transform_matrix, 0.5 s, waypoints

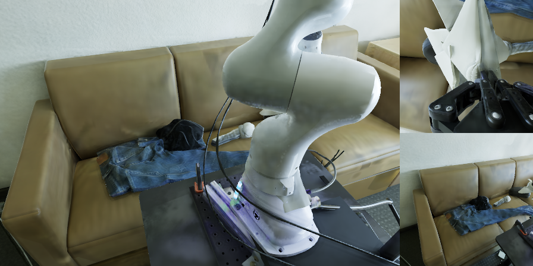R 422 -334 371, 41 -24 -88, 13 97 -20, 9. Camera -319 281 918, 72 -24 -65, -32 -95 0
matrix: -0.903 0.133 0.408 0.422 0.035 0.970 -0.240 -0.334 -0.427 -0.203 -0.881 0.371; gripper: 0.009

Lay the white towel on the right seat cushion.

matrix: -0.826 0.461 0.323 0.406 0.323 0.858 -0.399 -0.535 -0.462 -0.226 -0.858 0.335; gripper: 0.000
